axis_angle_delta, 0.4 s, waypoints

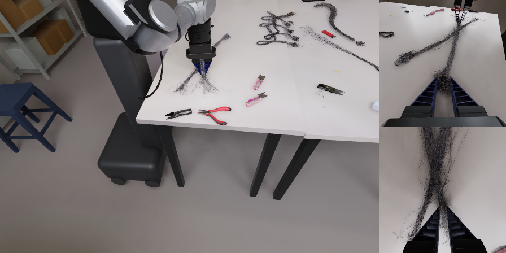R 279 -15 13, 0 10 -100, 100 3 0, 19. L 234 336 9, 33 -78 -53, -92 -39 1, 32. Camera 365 -774 552, -15 63 -76, 99 12 -10

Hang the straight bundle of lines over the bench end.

right position: -0.8 -2.1 4.0; gripper: 1.4
left position: -0.7 -2.6 1.5; rotation: 0.87 0.48 0.13 0.3; gripper: 2.8
